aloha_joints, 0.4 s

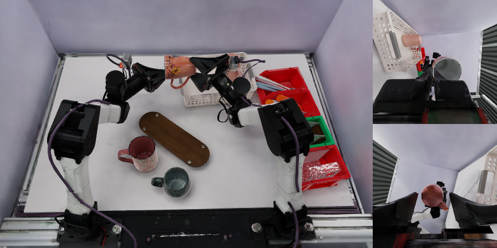R joints 20 121 64 71 -21 88, 490 -29 225, 73 64 23, 25 7 -97, 90. L joints -13 119 65 59 35 -90, 491 65 196, 67 -74 6, -7 1 100, 7. Camera -173 2 946, 52 -1 -86, -1 -100 0
[-0.219, 2.083, 1.127, 1.026, 0.615, -1.563, 0.07, 0.344, 2.117, 1.125, 1.238, -0.364, 1.542, 0.99]

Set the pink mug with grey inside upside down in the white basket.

[-0.219, 2.083, 1.127, 1.026, 0.615, -1.563, 0.00, 0.344, 2.111, 1.121, 1.245, -0.360, 1.540, 0.99]
